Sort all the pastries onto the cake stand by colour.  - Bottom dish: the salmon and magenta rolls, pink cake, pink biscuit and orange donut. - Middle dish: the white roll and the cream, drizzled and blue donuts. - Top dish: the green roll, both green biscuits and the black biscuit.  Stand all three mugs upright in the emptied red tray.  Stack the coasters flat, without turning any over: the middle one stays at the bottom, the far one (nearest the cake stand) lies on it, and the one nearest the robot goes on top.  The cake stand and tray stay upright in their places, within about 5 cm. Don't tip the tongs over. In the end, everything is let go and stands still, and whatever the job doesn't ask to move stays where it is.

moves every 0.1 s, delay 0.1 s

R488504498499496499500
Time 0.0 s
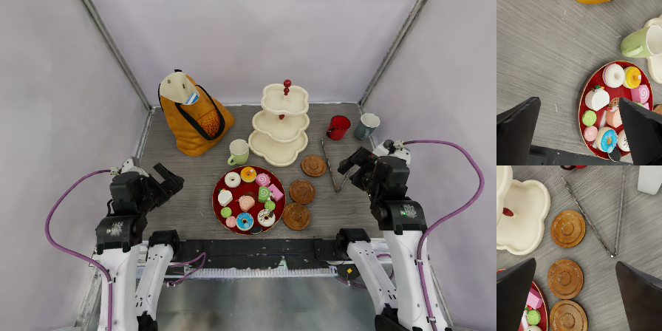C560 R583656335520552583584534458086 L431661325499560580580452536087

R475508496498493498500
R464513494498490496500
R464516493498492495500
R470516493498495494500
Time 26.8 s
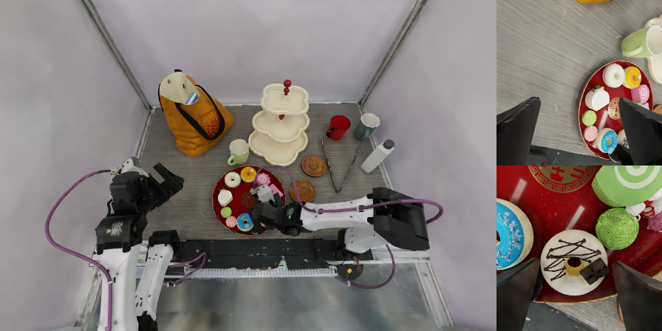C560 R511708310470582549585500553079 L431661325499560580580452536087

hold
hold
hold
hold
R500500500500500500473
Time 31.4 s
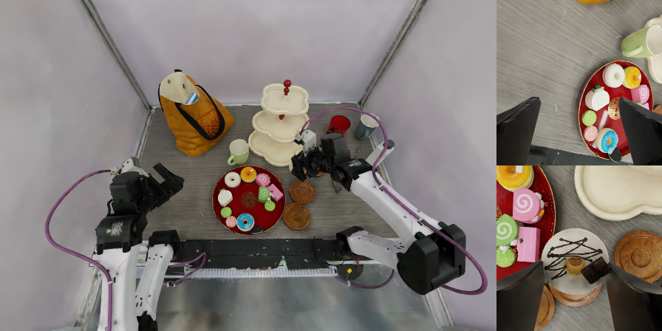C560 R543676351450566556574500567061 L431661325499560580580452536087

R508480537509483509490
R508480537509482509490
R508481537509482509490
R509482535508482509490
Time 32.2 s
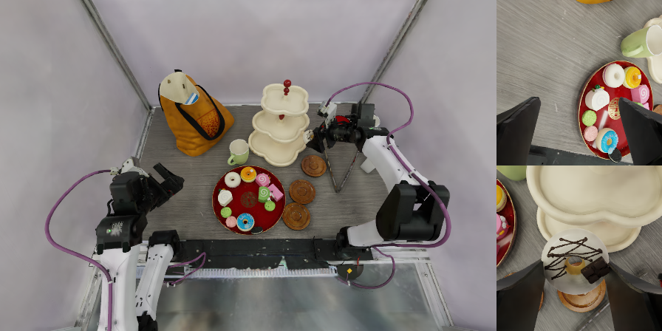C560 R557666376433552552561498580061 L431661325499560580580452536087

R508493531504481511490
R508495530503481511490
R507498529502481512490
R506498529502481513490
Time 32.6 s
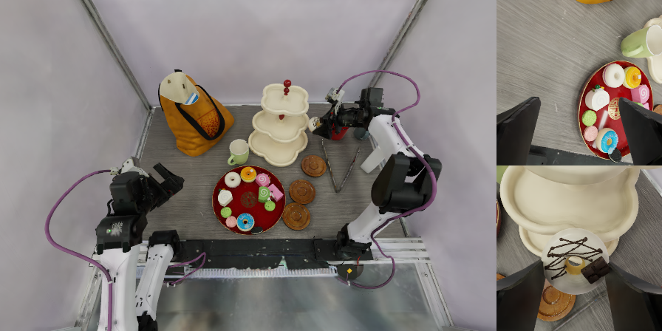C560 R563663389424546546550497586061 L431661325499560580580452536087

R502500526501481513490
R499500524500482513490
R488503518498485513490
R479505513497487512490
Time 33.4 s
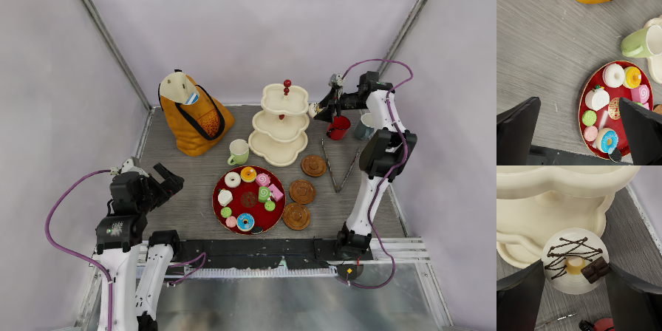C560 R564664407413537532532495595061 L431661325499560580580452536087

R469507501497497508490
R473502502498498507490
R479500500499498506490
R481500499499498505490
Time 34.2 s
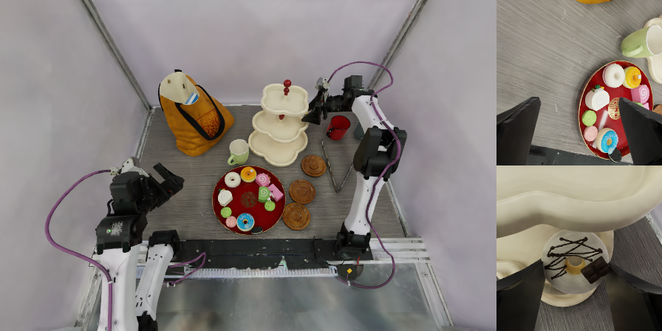C560 R554670410411534530531498595061 L431661325499560580580452536087

R488504495498498504490
R489507495498499503490
R489508494498498503490
R489506494498498503490
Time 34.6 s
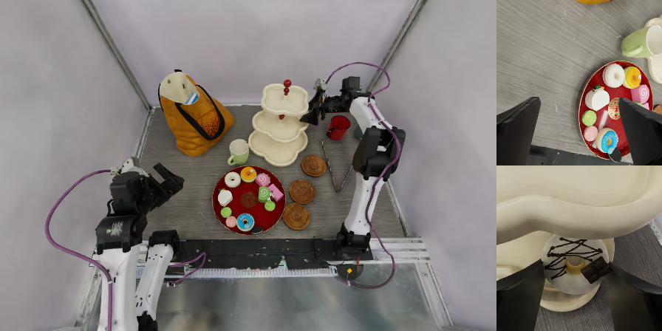C560 R553671410411533530531498595061 L431661325499560580580452536087

R491505494497499503490
R493504494497499503490
R493503493497499503490
R494502493497499503490
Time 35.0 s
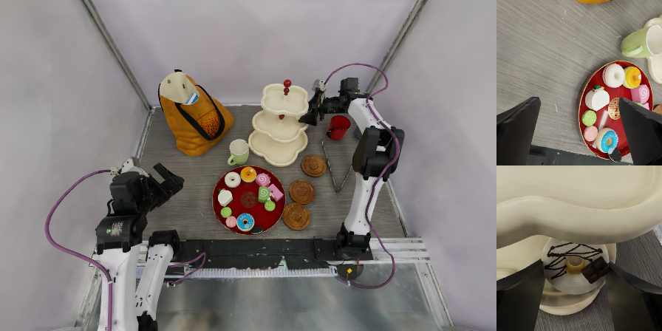C560 R552672411411533530531498595061 L431661325499560580580452536087

R494502493497499503490
R495501493498498502490
R496498495
R497496496
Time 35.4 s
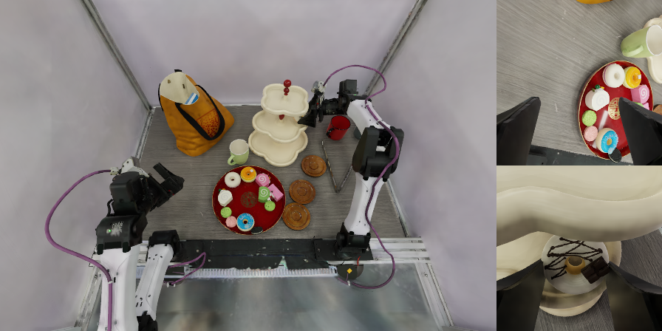C560 R551674410410533530531500595061 L431661325499560580580452536087

R497496496
R497496496
R497497497
R498497498
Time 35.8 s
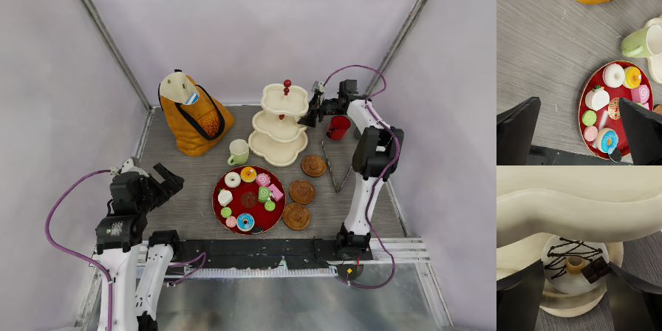C560 R551673409410532529531501595061 L431661325499560580580452536087

R498498499
R499498500
R500498501
R500498501
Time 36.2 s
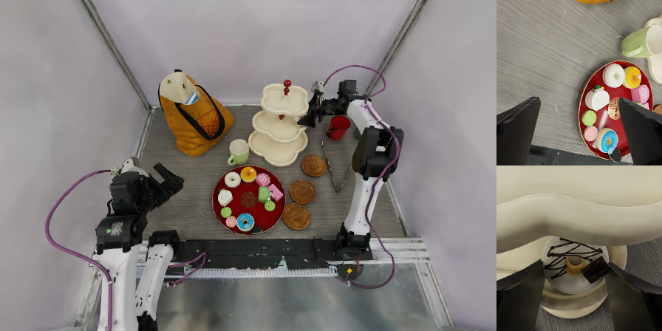C560 R550673409409532528530502595061 L431661325499560580580452536087

R501499501
R501499501
R500499501
hold
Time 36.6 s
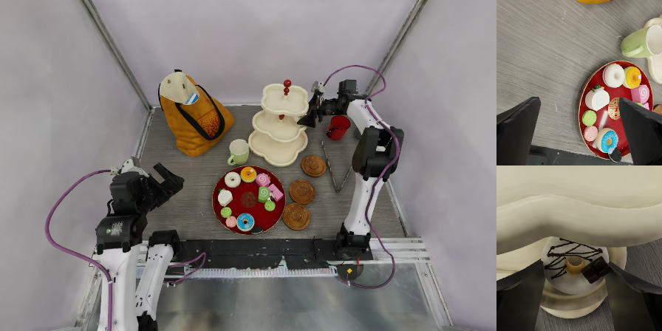C560 R550673409409532528530501596061 L431661325499560580580452536087

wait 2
R500499501500501500522
R500500501500501500522
R500500501500501500518
hold
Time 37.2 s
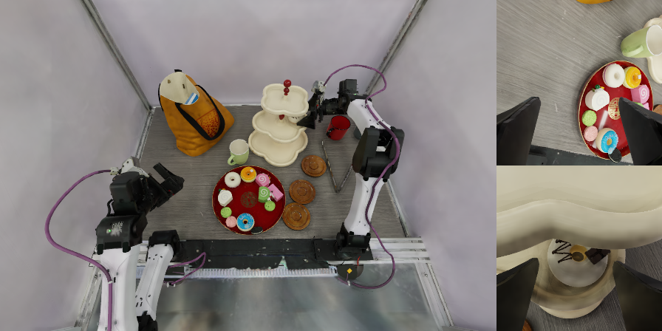C560 R550672409409532528530500596081 L431661325499560580580452536087

R500504500
R500506500
R501505500
R506500499
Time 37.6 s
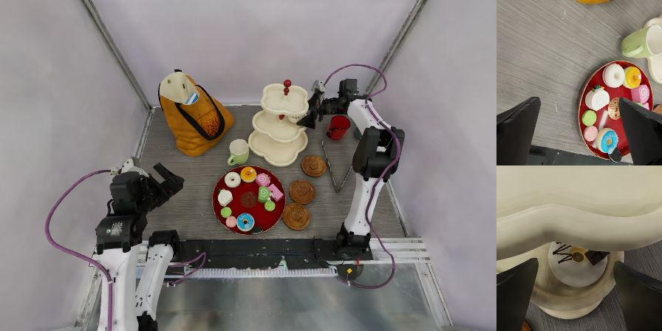C560 R550672409409531529530500595081 L431661325499560580580452536087

R511496497
R517492495
R521487494
R532479493
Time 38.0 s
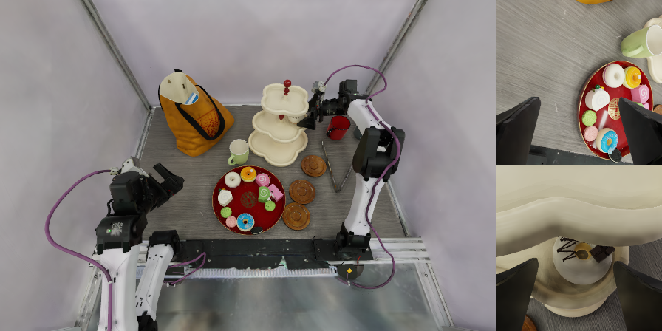C560 R551672407409532527530503595081 L431661325499560580580452536087

R539475492
R538478484501500500500
R534485476499501499500
R517499467495504498500
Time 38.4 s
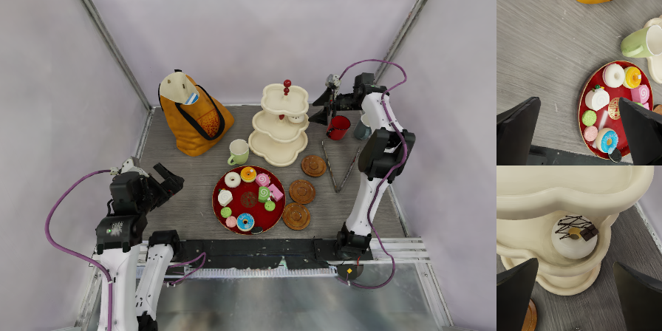C560 R562664406411532531532498595081 L431661325499560580580452536087

R503499461496506496500
R490498459497509494500
R486495468501511491500
R482501475501513490500
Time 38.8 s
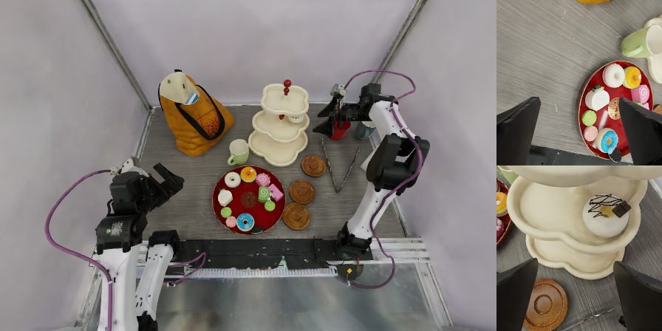C560 R562664391413536533537505593081 L431661325499560580580452536087

R481509480499514490500
R483513482498516490500
R484513484497517490500
R485512483497518490500
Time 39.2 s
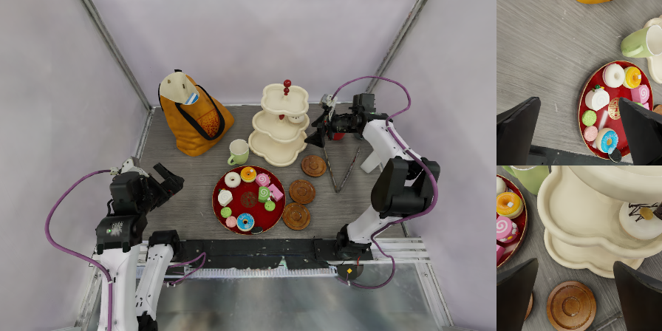C560 R553665379419543539544503590081 L431661325499560580580452536087

R485510483498518491500
R485511483497519491500
R485512483497519491500
R485513483496519492500
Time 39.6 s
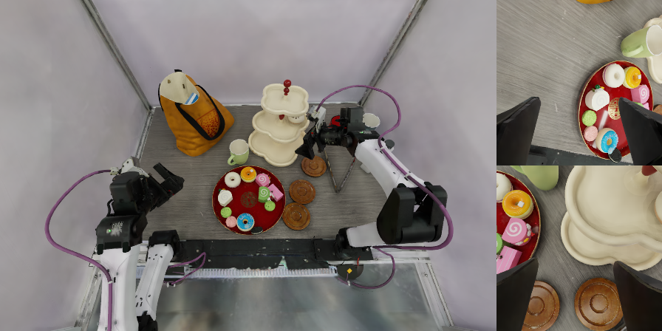C560 R544667368427550546554502584081 L431661325499560580580452536087

R486514483496520492500
R487514483496520492500
R487514483496520492500
R487513483496520493500
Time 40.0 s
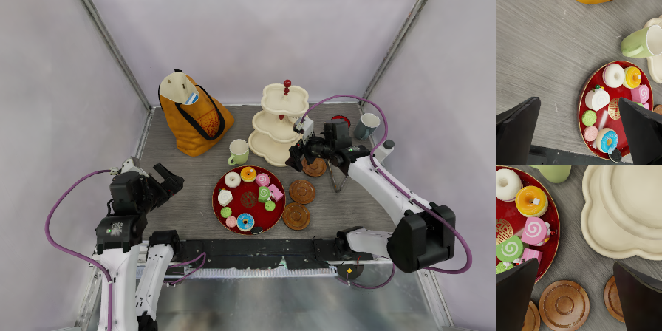C560 R535670357435557550562502578081 L431661325499560580580452536087

R487514483496520493500
R486514483496521493500
R486515483496521493500
R487516482496521493500
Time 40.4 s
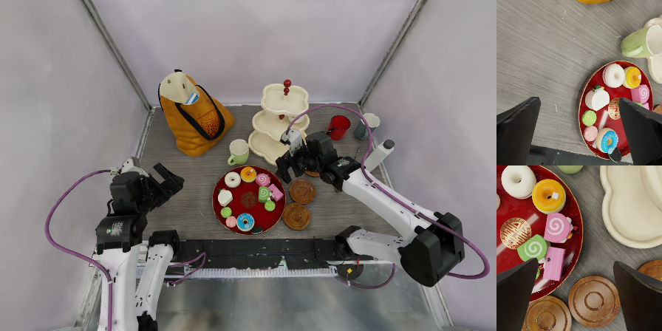C560 R526673347442562552569503573081 L431661325499560580580452536087

R489517482495521493500
R489517481495521492500
R489517481495521492500
R487518481495521492500
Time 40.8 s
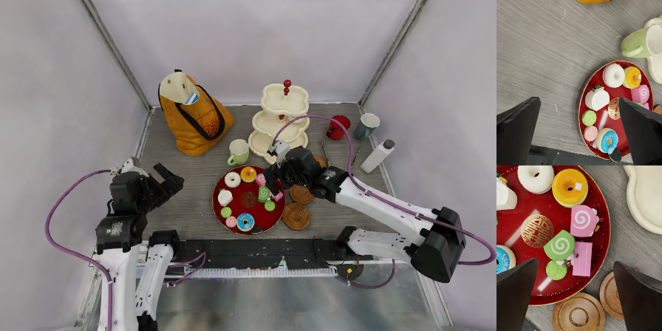C560 R518676336449567554575504566081 L431661325499560580580452536087

R486517483496521492500
R483512484497521493500
R480507486499521494500
R479505486500521495500
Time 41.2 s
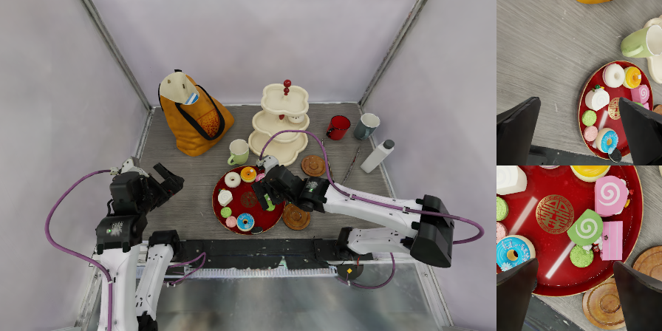C560 R511683325459575552582504558081 L431661325499560580580452536087

R479507485500520495500
R480508484500520495500
R479508484500519495500
R480507486501518495505
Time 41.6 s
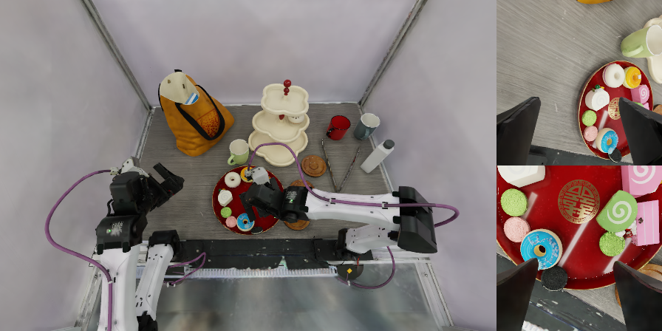C560 R503686315467579551587505548081 L431661325499560580580452536087

R483507489502517495505
R488506493503515495500
R495503502504512495500
R496502504505510495500
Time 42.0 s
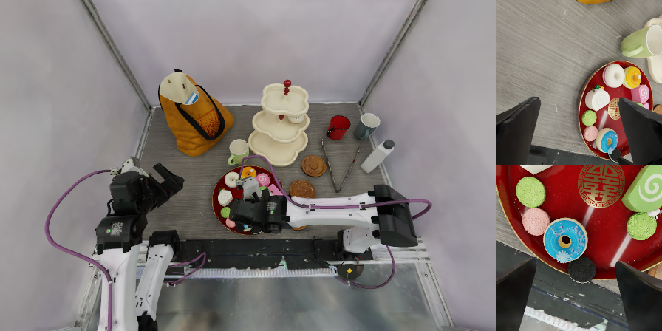C560 R496689306474583550592505539085 L431661325499560580580452536087

R496501506505509495500
R493502504506508495500
R494503504506507495500
R496502506506506495500
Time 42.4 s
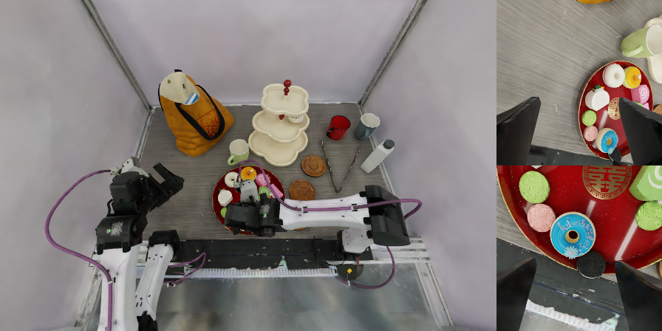C560 R494689304477584549594505534085 L431661325499560580580452536087

R496501507506506495500
R495501507506506496500
R495502507506505495500
R497502509507504495500
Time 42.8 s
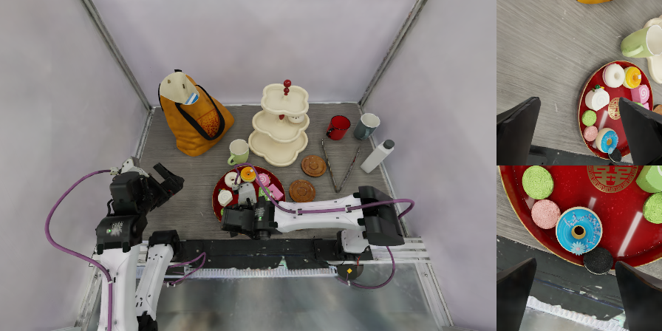C560 R492690302479585549595506531085 L431661325499560580580452536087

R499501511507504495500
R500500512508503496500
R500499513508503496500
R500499513508502496500
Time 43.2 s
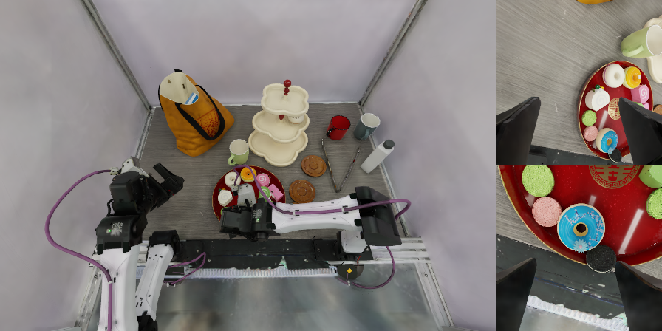C560 R492690301480585548595505530085 L431661325499560580580452536087

R500499514508502495500
R500500513507502496500
R501500510506502497500
R503499507504501498500
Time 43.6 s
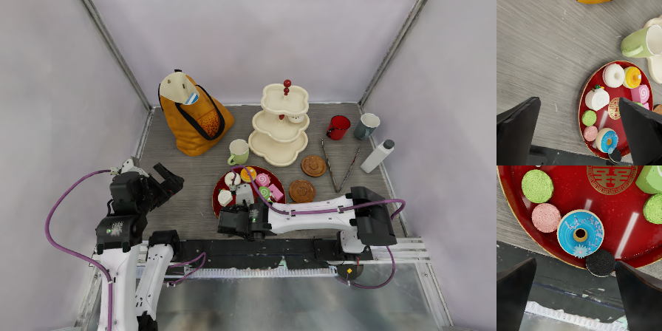C560 R491691303483584552596502529085 L431661325499560580580452536087

R502498505503501499500
R500499502
R499499501
hold
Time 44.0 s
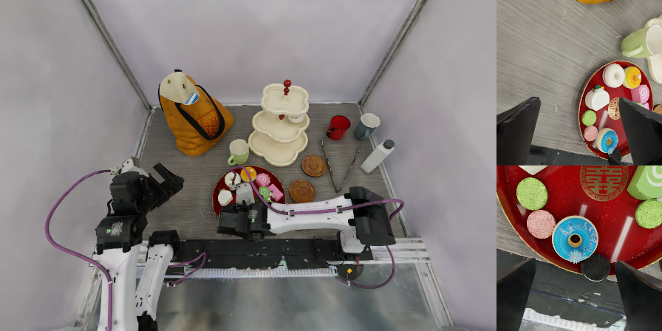C560 R492690304485582555596499528085 L431661325499560580580452536087

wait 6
R499514501
R498525503
R498526503
R501532502
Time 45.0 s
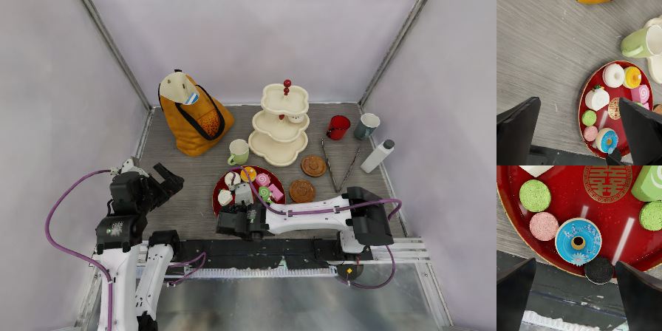C560 R491692304484582555596500528085 L431661325499560580580452536087

R501530503
R501529504
R502527504
R502521503
